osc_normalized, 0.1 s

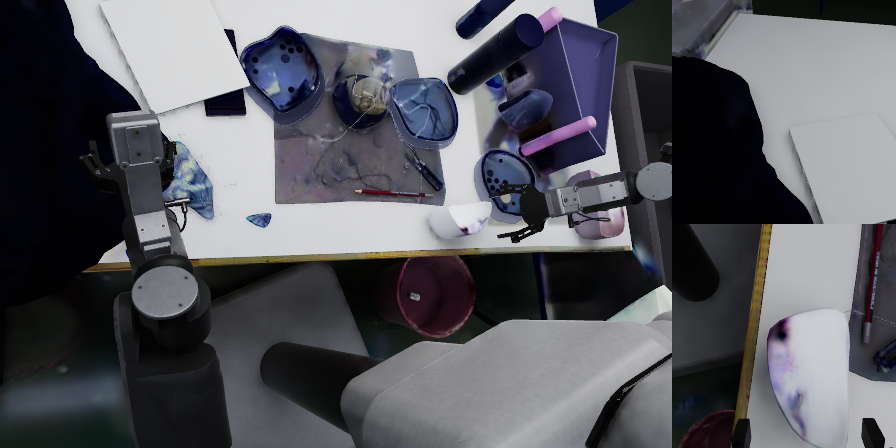R 176 -366 106, 12 47 -87, 98 -22 2, 70. L 467 215 185, 82 -12 -56, -14 -99 0, 70. Camera 261 277 849, 2 -40 -92, -38 -85 36

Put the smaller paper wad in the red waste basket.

[0.009, 0.015, -0.017, 0.001, 0.007, -0.006, -1.00, 0.000, 0.000, 0.000, 0.000, 0.000, 0.000, -1.00]
